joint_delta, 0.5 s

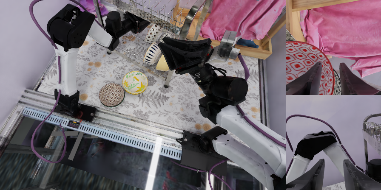R joints 41 53 22 69 -21 26, 169 -47 386, 30 76 58, 95 -28 -13, 24. L joints -14 125 60 64 19 -83, 513 88 151, 83 -55 0, -8 -13 99, 23. Camera -135 -64 705, 39 11 -91, 26 -96 0

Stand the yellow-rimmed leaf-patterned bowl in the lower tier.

R500500500500500500499 L504494499501518498501
